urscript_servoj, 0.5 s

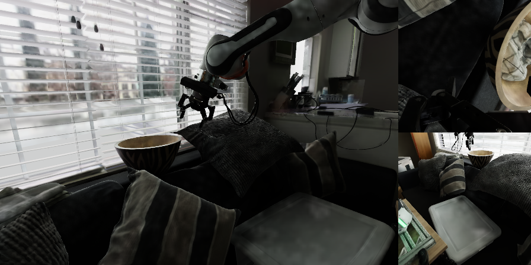R joints 11 30 -1 -86 8 139 72, 782 145 602, 37 15 -92, 85 35 40, 88. Camera 212 701 732, 67 -71 -21, -73 -68 -3
servoj([0.1843, 0.5284, -0.0234, -1.5034, 0.1454, 2.4266, 1.2519])
rq_move(0)

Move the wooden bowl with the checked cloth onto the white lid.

servoj([0.2307, 0.7085, -0.0731, -1.2373, 0.1148, 2.3465, 1.4115])
